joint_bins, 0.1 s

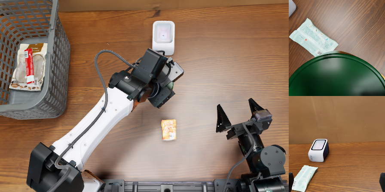R joints 8 1 0 -3 -5 8, 241 -202 203, 97 22 -3, 22 -96 -16, 101. L joints -34 91 73 -45 6 17, 312 19 180, 33 -34 -88, -79 -61 -6, 67. Camera 24 34 915, 34 5 -94, 0 -100 -5

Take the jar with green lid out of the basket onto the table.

128 128 128 128 128 128 254 126 131 127 130 128 126 152
